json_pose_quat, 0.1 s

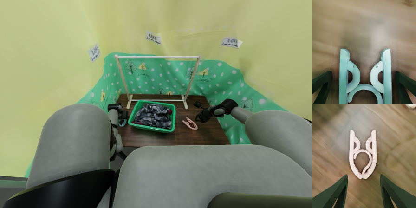R 442 -267 119, 28 24 -93, 63 -78 -1, 46. L 531 366 14, 35 10 -93, 20 -98 -2, 88. Base. Camera 63 58 677, 69 -1 -72, -1 -100 0
{"right": {"position": [0.442, -0.267, 0.119], "rotation": [0.069, -0.926, -0.326, -0.177], "gripper": 0.046}, "left": {"position": [0.531, 0.366, 0.014], "rotation": [0.031, -0.977, -0.099, -0.185], "gripper": 0.088}, "base": [0.000, 0.000, 0.000]}

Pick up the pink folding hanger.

{"right": {"position": [0.442, -0.269, 0.114], "rotation": [0.064, -0.927, -0.328, -0.170], "gripper": 0.045}, "left": {"position": [0.533, 0.361, 0.019], "rotation": [0.027, -0.977, -0.097, -0.188], "gripper": 0.090}}
